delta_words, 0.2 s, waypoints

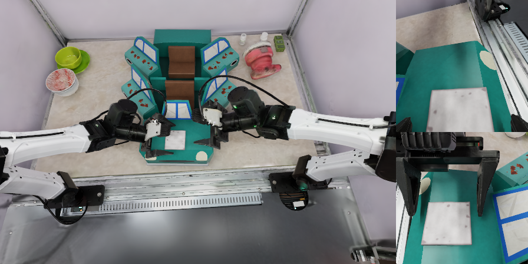R 1 627 306, -85 51 9, 2 -15 99, 94. L -94 691 294, 87 50 3, -5 15 -99, 95. Camera 829, 0 91 42, 100 0 0

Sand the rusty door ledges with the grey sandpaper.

R down 1 tipaway 0 open 1 L left 3 down 8 away 3 tipnear 1 ccw 2 tipleft 1
